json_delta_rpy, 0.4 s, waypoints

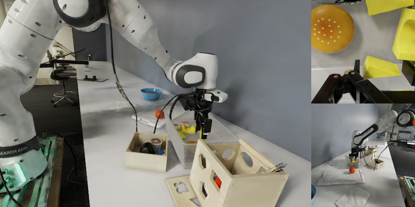R 682 -164 26, 9 -3 -100, 36 93 1, 68. Camera 207 -627 374, 43 84 -33, 90 -44 5

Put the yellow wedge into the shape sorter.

{"arm": {"position": {"x": 1.9, "y": -1.3, "z": -0.8}, "rotation": {"roll": 0.2, "pitch": 0.4, "yaw": 0.1}}}
